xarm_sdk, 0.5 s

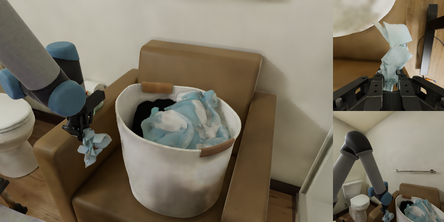R 444 -4 -33, 0 0 -100, -100 0 0, 16. Camera -34 -466 467, 78 28 -56, 33 -94 0
arm.set_servo_cartesian([444.0, -4.2, -32.7, -179.7, 0.1, -90.2])
arm.set_gripper_position(159)

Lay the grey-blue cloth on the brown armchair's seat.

arm.set_servo_cartesian([427.1, -4.4, -148.5, -180.1, 0.2, -93.8])
arm.set_gripper_position(0)
